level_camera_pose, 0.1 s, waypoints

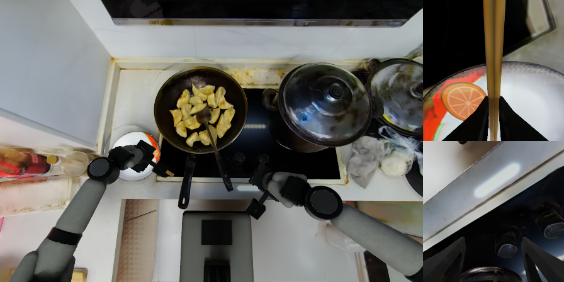R 175 634 24, 1 100 6, -82 -3 57, 57. L -249 724 113, -1 100 0, -51 -1 -86, 10. Camera 763, 0 97 25, 100 0 0
R544658256501600506418497557057 L438681278499600500449499414010

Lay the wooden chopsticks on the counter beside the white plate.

R542660259500600507410497543058 L438681279500600501449501414005
